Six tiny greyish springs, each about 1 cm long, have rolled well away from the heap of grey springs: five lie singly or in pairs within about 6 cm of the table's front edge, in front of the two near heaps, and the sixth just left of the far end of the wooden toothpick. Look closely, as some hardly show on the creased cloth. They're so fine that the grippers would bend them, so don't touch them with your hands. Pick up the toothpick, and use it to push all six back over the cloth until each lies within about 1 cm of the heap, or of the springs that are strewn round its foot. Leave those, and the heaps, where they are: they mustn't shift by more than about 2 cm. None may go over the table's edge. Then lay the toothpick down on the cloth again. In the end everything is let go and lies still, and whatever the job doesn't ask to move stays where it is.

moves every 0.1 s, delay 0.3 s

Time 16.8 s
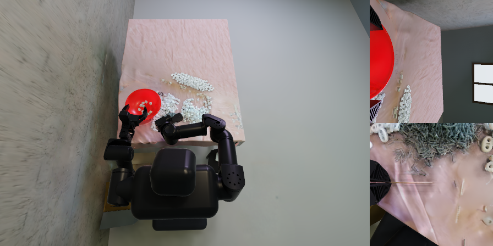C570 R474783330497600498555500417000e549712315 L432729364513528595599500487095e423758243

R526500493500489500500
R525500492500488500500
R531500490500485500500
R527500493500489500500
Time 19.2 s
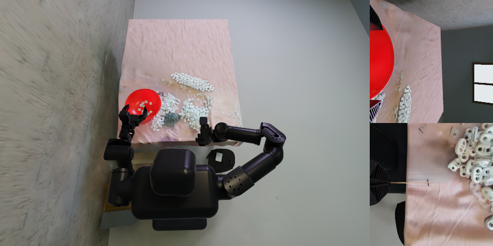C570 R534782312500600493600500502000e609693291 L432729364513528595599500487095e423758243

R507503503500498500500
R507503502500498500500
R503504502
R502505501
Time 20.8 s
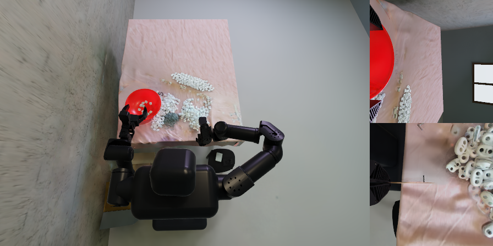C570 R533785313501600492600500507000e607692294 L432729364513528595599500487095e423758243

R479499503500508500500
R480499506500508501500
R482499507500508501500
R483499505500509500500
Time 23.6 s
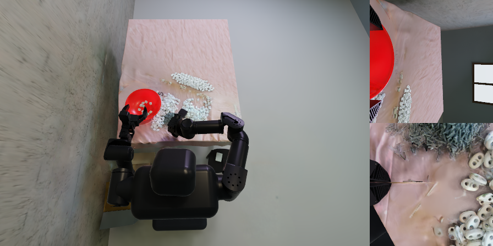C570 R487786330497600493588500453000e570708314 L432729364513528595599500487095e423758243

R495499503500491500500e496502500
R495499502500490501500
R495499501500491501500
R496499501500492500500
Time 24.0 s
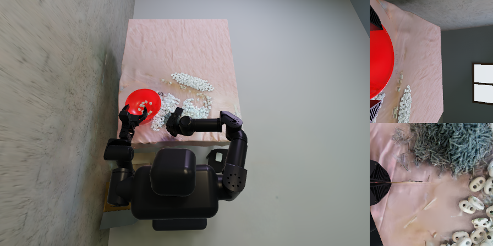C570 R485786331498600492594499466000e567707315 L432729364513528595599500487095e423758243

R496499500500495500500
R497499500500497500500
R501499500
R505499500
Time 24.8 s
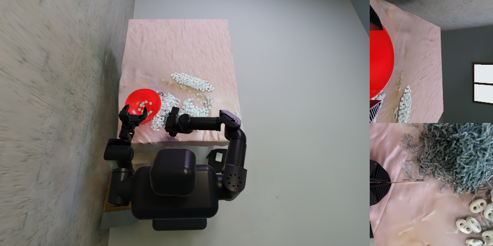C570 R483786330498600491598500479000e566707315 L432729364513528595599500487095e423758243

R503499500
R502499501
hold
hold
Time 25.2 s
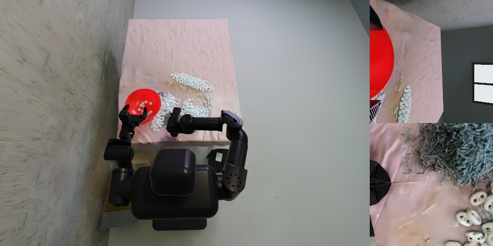C570 R486786330498600491598500479000e568706315 L432729364513528595599500487095e423758243

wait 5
R499500500500500500514
R499500500500500500511
R500500500500500500509
hold
hold
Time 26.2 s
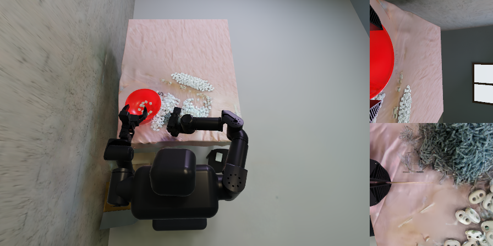C570 R486786330498600491598500480005e568706315 L432729364513528595599500487095e423758243

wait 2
R500494500
R500488500
R499475497500500500509
R498467493500500500509
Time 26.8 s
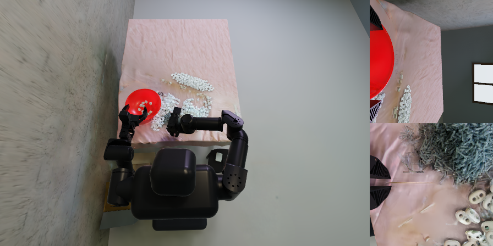C570 R486785330498600491598500480010e569706315 L432729364513528595599500487095e423758243

R495460484501500501517
R495459477501500501513
R496475483500499501509
R499491495
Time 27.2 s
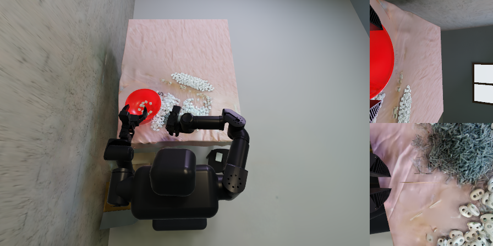C570 R486775328499600491598499479018e569703316 L432729364513528595599500487095e423758243

hold
hold
hold
hold
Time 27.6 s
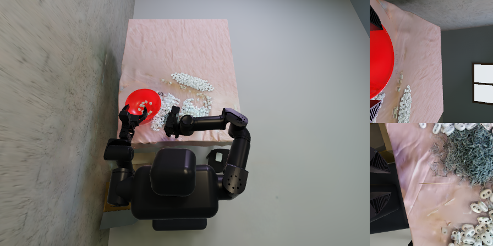C570 R484767323498600492598500480029e570700316 L432729364513528595599500487095e423758243

hold
hold
hold
hold
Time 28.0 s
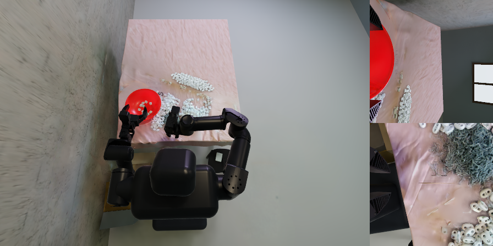C570 R484767323498600492598500480029e570700316 L432729364513528595599500487095e423758243

hold
hold
hold
hold
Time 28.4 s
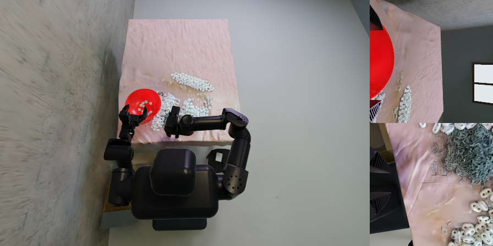C570 R485767323498600491598500480029e570700316 L432729364513528595599500487095e423758243

hold
hold
hold
hold
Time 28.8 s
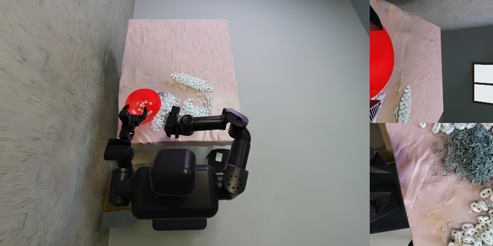C570 R485767323498600491598500480029e570700316 L432729364513528595599500487095e423758243

done
